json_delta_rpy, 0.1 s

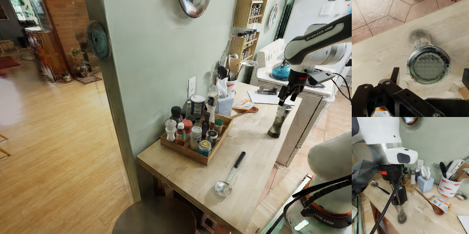R 307 -306 208, 0 -1 -100, 13 99 -1, 88. Camera 37 566 629, 66 -49 -57, -59 -81 0

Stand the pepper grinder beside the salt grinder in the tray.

{"arm": {"position": {"x": -0.3, "y": 0.2, "z": -5.5}}}
